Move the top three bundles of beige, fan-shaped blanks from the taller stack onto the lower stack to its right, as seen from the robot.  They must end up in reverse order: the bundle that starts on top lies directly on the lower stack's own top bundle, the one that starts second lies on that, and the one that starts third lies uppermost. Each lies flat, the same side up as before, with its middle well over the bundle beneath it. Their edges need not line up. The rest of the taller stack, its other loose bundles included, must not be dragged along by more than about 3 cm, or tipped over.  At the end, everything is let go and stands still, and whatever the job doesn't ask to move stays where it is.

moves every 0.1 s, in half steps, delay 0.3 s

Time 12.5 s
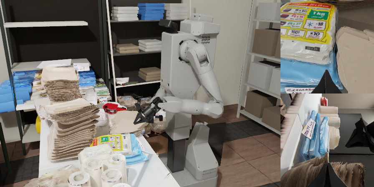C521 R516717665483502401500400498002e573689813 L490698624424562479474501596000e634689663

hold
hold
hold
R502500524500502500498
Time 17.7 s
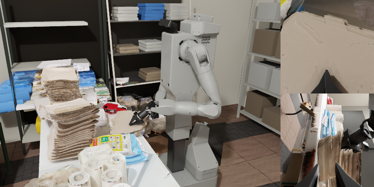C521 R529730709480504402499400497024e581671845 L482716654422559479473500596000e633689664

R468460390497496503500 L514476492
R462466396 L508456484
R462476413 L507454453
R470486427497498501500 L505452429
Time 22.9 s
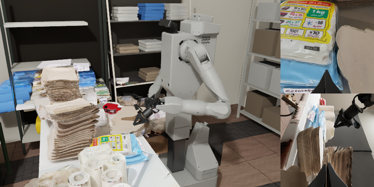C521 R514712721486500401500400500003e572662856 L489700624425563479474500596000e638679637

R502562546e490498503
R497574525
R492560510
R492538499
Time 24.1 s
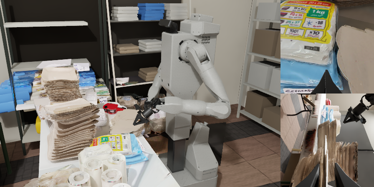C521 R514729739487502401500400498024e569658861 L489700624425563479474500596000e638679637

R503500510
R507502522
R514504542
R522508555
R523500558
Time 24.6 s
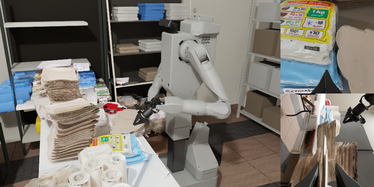C521 R515728739487500401500400500024e569656862 L489700624425563479474500596000e638679637

R520488550
R515466535
R509450521
R510458514
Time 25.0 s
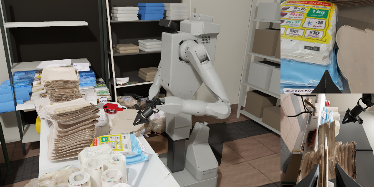C521 R518728749488502401499400498024e569650866 L489700624425563479474500596000e638679637

R508474512
R506488507
R505498504
hold
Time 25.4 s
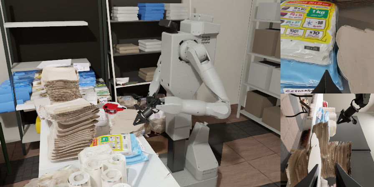C521 R519720752488501401500400499024e567643871 L489700624425563479474500596000e638679637

hold
hold
hold
hold
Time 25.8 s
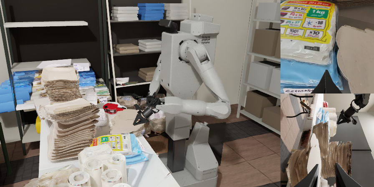C521 R520720753488501401499400499024e567642872 L489700624425563479474500596000e638679637

hold
hold
hold
hold
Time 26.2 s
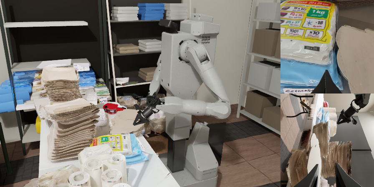C521 R520720753488501401499400499024e567642872 L489700624425563479474500596000e638679637

hold
hold
hold
hold
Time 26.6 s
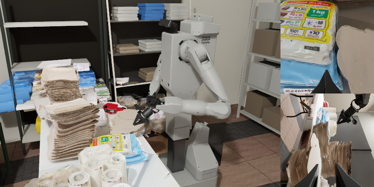C521 R520720753488501401499400499024e567642872 L489700624425563479474500596000e638679637

done
